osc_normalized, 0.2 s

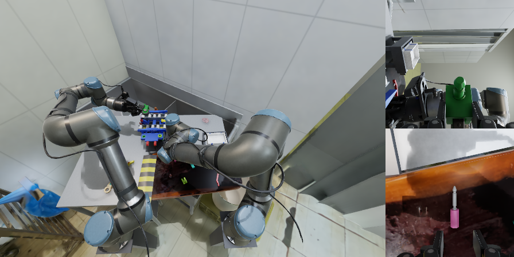R 406 29 68, -12 1 -99, -6 -100 0, 38. L 583 209 315, -25 -97 0, 1 -1 100, 32. Camera -92 -51 951, 63 -4 -77, -4 -100 2

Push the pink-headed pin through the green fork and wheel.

[0.005, 0.004, -0.066, 0.000, 0.000, 0.000, 0.13, 0.000, 0.000, 0.000, 0.000, 0.000, 0.000, 1.00]
